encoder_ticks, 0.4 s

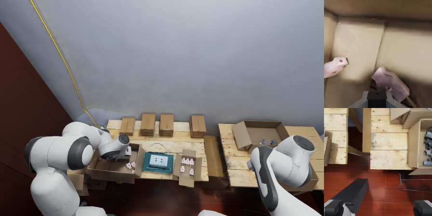R joints -15 -40 -24 -153 -16 113 16, 259 -535 331, 0 2 -100, 3 -100 -2, 78. L joints 5 19 -8 -147 55 147 -21, 392 311 35, -7 41 -91, 19 -89 -41, 0. Camera -41 -50 1140, 63 3 -77, 5 -100 0
1875,1589,1777,312,1872,3337,2234,78,2107,2259,1954,379,2675,3721,1809,0

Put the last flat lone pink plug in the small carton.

1875,1589,1777,312,1872,3337,2234,78,2175,2179,1912,332,2544,3784,2051,21
